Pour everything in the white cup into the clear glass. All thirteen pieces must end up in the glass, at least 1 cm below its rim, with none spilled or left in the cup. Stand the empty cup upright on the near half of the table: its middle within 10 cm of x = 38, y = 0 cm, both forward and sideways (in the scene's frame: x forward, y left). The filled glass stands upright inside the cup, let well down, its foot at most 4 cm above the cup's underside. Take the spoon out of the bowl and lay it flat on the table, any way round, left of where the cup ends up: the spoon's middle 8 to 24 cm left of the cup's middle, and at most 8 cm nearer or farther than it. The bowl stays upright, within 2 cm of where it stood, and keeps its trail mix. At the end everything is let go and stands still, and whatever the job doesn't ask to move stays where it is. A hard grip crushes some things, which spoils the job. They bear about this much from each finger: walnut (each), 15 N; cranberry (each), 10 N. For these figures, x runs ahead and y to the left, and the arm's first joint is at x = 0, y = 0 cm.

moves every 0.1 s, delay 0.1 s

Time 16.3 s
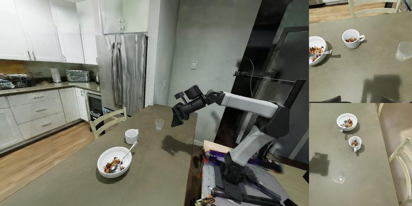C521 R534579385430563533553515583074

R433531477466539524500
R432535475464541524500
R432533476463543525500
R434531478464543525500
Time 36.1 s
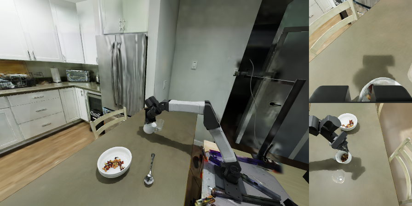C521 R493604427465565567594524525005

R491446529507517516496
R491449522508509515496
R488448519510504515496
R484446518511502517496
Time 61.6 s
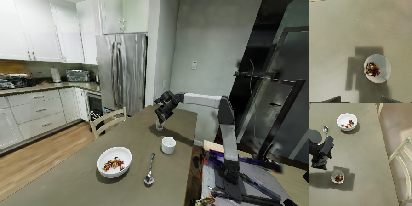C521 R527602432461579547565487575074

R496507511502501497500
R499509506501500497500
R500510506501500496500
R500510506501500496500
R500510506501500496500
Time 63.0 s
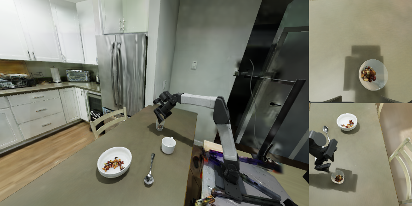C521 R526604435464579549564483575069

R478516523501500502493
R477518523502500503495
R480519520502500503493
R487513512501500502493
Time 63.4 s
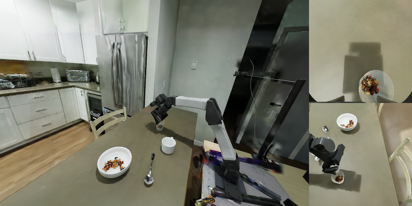C521 R520613441465580548565483574055

R490507507501500502493
R493499505501500503493
R494494504502500503493
R495494503502500503493
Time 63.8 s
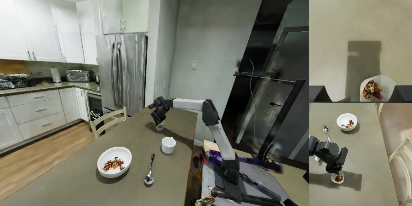C521 R519616442466581548565483574043

R495494503501500503493
R496494502501500503493
R496495502501500502493
R497495502501500502493
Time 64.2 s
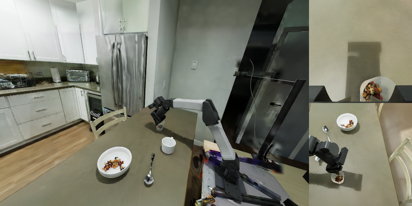C521 R519616443465580549565483574016

R497495501501500502494
R498497501500500502493
R499497500500500501493
R499498499500500501495
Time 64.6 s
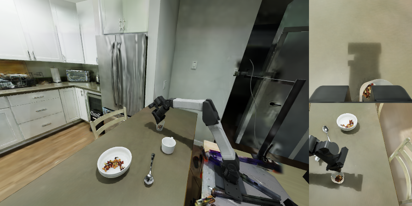C521 R518615443464579549565483574012

R499498499499499500493
R500499499499499500496
hold
R501502498
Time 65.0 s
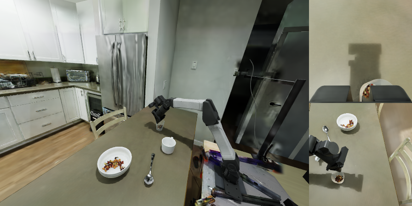C521 R518615443463579549565484574003

R502502498500500499507
R502502499
R502502499
R502502499
R502502499
R502502499
R501502499
R501502499
R502502499
R501502499
hold
R501501499
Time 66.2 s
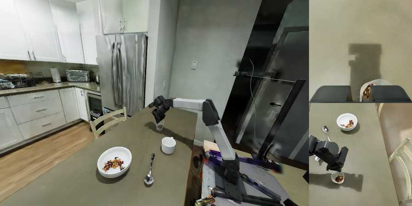C521 R518615443463579549565484574003

R502501499
R502497498499500499490
R503492497
R505480493
R506467489499499499498
R508450478500496500498
R507434470501494502498
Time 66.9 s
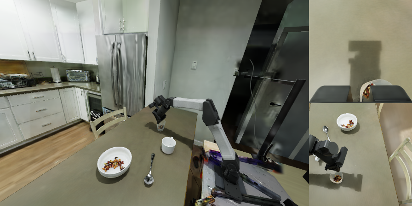C521 R520614441467582547564483575003

R508422456503491505498
R507412444504489507498
R509412437505487508498
R511422434503487507498
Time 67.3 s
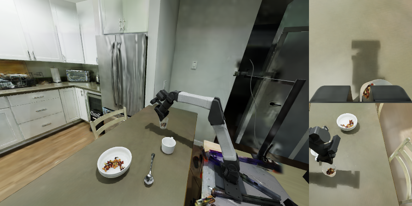C521 R523598429464582544558483579003

R513444434502487506498
R514462434501488504498
R515481432501488503498
R514490432501488504498
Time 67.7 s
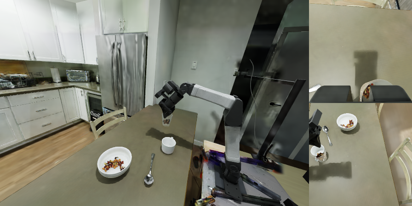C521 R528582404455580539545483588003

R515495438501490505498
R511492447502492506498
R504487465502495508498
R499486478503497508498
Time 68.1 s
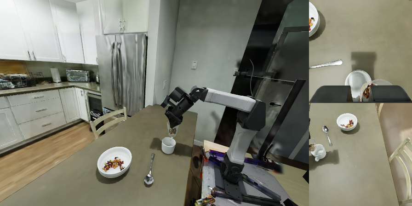C521 R535586385454583531532483593003

R495485491502500508498
R494486499502502508498
R493485503502502508498
R493485503502502508498
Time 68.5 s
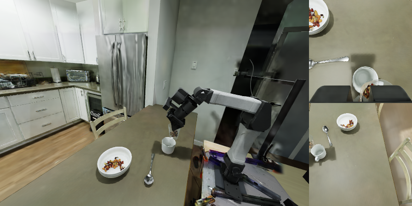C521 R536587380453583529529483594003

R493484503502502508498
R492483503502502508498
R493484502502501508498
R494487502502501506498
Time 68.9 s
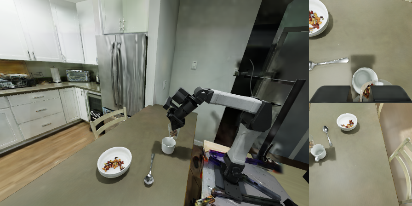C521 R535585380451582530530483594003

R495490501501500504498
R497494501
R498496500
R498498500
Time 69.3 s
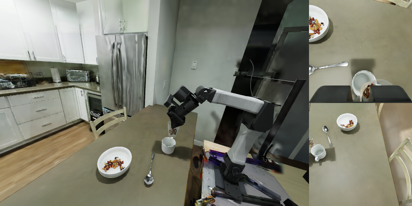C521 R535583381448579532532484593003

hold
hold
R500503499
R500503499
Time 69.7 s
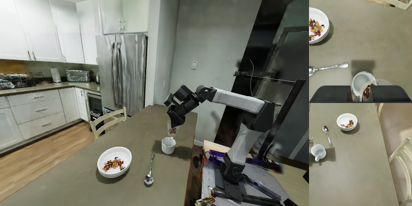C521 R534582381447579532532484593003

R500503499
R500503499
R500503499
R500503499
R500503500
R496505501500500501498
R492506502501500502498
R487515503501500504498
R483526505501500504498
R485540505
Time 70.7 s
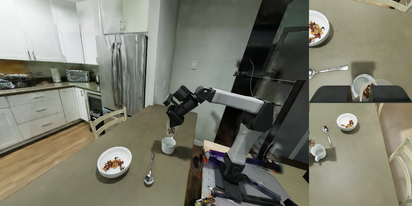C521 R532585381446577532532484593003

R487544505
R490544504
R493542503501500503498
R496535502501500503498
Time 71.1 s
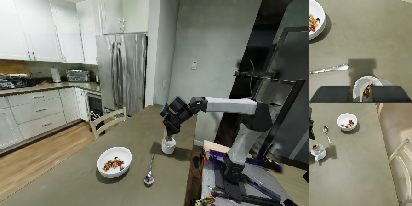C521 R531601382448580531531484593003

R498529502501500503498
R498521502501500503498
R500517502
R501511501501500502498
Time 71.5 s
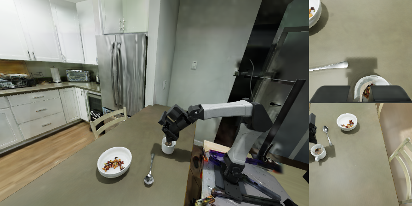C521 R531609382449580531531483593003

R502508501
R502504501
R502503501
R503503501
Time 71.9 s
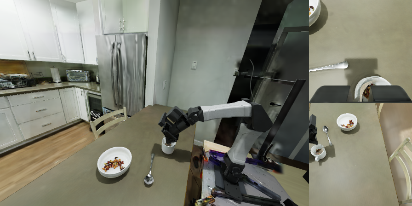C521 R531611382448579531531484593003

R504503501
R504502500
R502498501
R501497501
